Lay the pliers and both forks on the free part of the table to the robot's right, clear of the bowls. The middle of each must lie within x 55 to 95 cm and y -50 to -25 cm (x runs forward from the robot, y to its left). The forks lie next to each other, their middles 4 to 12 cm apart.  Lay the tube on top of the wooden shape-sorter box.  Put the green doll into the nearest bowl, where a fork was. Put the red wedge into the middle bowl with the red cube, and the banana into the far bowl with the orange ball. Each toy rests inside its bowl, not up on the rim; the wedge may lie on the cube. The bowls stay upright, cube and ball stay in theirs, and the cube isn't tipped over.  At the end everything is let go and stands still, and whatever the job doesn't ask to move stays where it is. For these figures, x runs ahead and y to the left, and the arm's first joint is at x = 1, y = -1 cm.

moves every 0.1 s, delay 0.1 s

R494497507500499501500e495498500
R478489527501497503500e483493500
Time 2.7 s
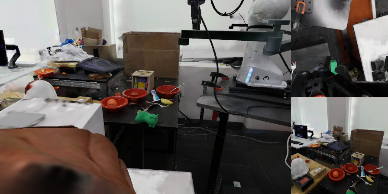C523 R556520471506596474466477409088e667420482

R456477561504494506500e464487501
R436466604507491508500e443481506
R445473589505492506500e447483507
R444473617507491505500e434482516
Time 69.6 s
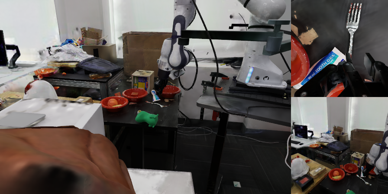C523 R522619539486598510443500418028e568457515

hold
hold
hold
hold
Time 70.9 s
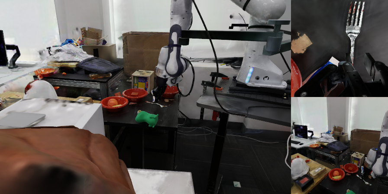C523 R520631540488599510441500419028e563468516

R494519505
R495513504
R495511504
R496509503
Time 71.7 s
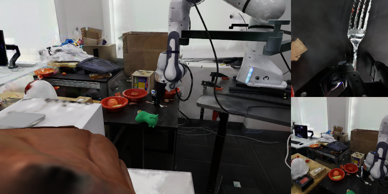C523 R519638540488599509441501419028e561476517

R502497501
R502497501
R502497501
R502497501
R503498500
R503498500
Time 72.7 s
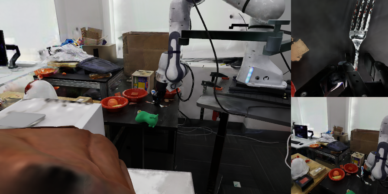C523 R520638541486599510441500419028e561476518

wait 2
R499499500500500499473
R499499500500500499473
R499499500500500499475
R499499500500500499485
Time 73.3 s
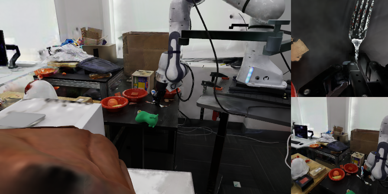C523 R520638541486599510441500419013e561476518

R499499500500500499492
R499499500500500499492
R500499500500500499492
hold
hold
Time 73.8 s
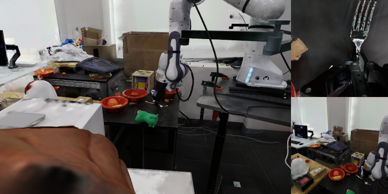C523 R519638540486598510441499419009e561475518

hold
hold
R509494497
R517488492
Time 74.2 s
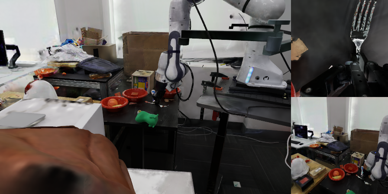C523 R520637540486599509441500419009e561475518

R522486488
R524485486
R520480488
R516476490
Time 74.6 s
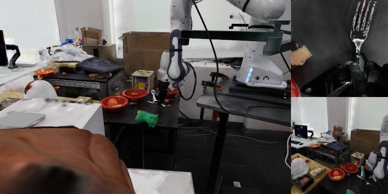C523 R524635538488599509442500419009e562472517

R511469493
R508463495501501503492
R506456498501501503492
R506453501
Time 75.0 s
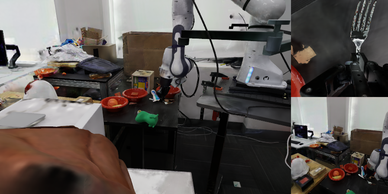C523 R526629537488599509442500419009e564466516

R506453508
R507454513501502501492
R508458520
R509461524500502499492
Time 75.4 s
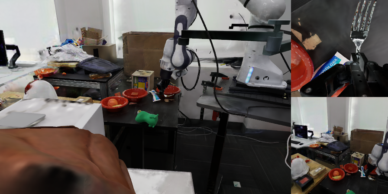C523 R526617540486598511441500419009e569456515

R509464527499502499492
R509466530
R509468532499501500492
R509469533
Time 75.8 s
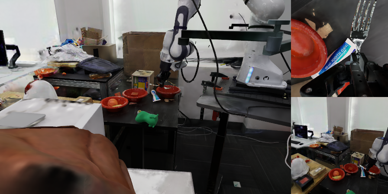C523 R526607548487599511437501422009e575447516

R508471533500500500492
R507472533500500500492
R503474536
R499477539500500500492
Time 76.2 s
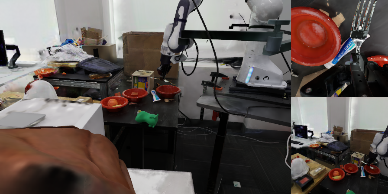C523 R528599558488599511435500424009e581442519

R496480544
R494482548500500501492
R495488537
R496493538500499500492
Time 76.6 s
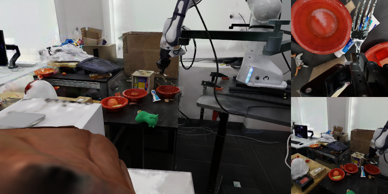C523 R527593569488599511433500426009e586439522

R497496539500499500492
R497498543500500500492
R499500548
R500503551500500501492
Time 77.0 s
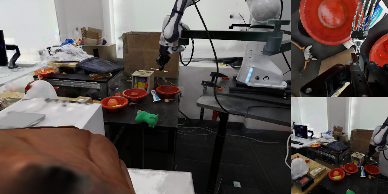C523 R527590578488599511431500428009e588439525

R501507551500500501492
R500510551500501501492
R499511550
R498512550501501500492
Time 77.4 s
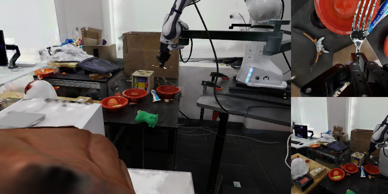C523 R529588594489599512428500430009e590441531

R497513551
R497515551500501500492
R499518553
R500523553501501501492
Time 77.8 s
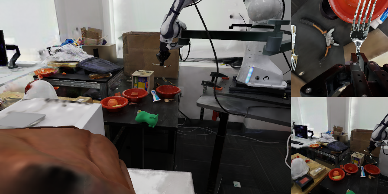C523 R530589606489599512426500433009e590445537

R500528552
R499535548501501501492
R498539545
R497541543500500501492
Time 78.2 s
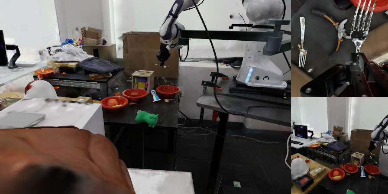C523 R531593619490599513424501435009e590452543

R497542542500500501492
R498542542500501502492
R499542542
R499543542500501502492
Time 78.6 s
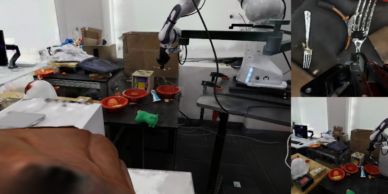C523 R532601629491599513423501437009e588462549

R500543541
R500543540500501502492
R500543539
R501544539501501503492
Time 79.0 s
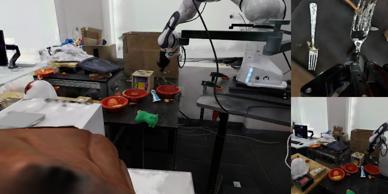C523 R533610638492599513421502438009e588473554

R501542537501501503492
R501536531
R501534525500501503492
R501531521
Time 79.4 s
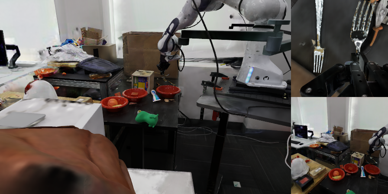C523 R535618646492599513420502440009e589484558

R501529518
R501527516
R502524511
R503522507
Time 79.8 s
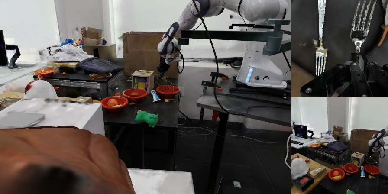C523 R535623649492599513420502440009e589491559

R503521504
R504520503
R504520502
R504518503
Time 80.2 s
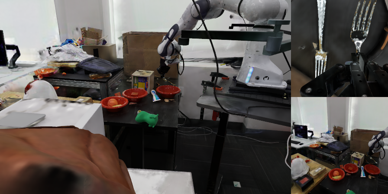C523 R535626649492599513420502440009e590494559

R503515504501500503492
R502513506501500503492
R501511507502500503492
R501511507502500503492
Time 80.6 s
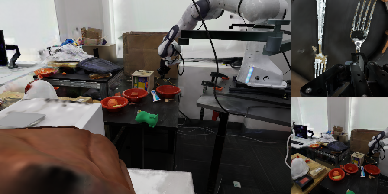C523 R536628648493599512420501440009e590495559

R502511506502500503492
R501511506502500503492
R501509505
R500505503
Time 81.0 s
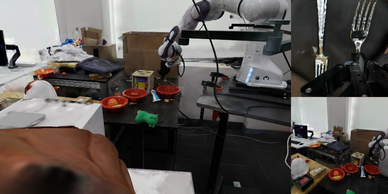C523 R536630649491599513420501441009e590497559

R498501502
R498497500
R498496499
R499497499
